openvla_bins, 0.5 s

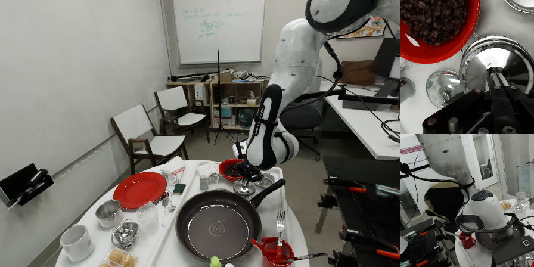R 198 217 859, -9 82 57, 77 42 -48, 2. Camera 669, -8 -89 -44

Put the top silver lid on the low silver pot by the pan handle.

127 132 132 128 128 127 0
